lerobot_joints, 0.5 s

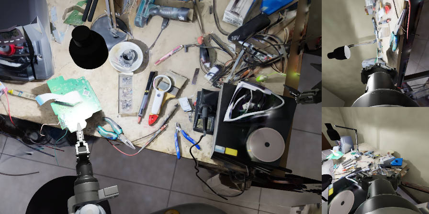R joints -94 48 69 106 29 -30 -44, 416 -447 245, 75 32 -58, 38 -93 -1, 103. L joints 78 -66 -8 -87 76 20 -23, 478 206 97, 99 -8 -8, -6 20 -98, 2. Camera 127 36 1318, 27 -7 -96, -27 -96 0
{"right_j1.pos": -94.0, "right_j2.pos": 48.4, "right_j3.pos": 68.6, "right_j4.pos": 105.8, "right_j5.pos": 28.5, "right_j6.pos": -29.9, "right_j7.pos": -44.5, "right_grip.pos": 100, "left_j1.pos": 77.5, "left_j2.pos": -66.1, "left_j3.pos": -7.6, "left_j4.pos": -87.1, "left_j5.pos": 76.2, "left_j6.pos": 19.9, "left_j7.pos": -22.8, "left_grip.pos": 2}

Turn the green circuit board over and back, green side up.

{"right_j1.pos": -94.0, "right_j2.pos": 48.4, "right_j3.pos": 68.6, "right_j4.pos": 105.8, "right_j5.pos": 28.5, "right_j6.pos": -29.9, "right_j7.pos": -44.5, "right_grip.pos": 100, "left_j1.pos": 86.1, "left_j2.pos": -61.3, "left_j3.pos": -10.8, "left_j4.pos": -105.4, "left_j5.pos": 78.2, "left_j6.pos": 22.9, "left_j7.pos": -14.9, "left_grip.pos": 0}
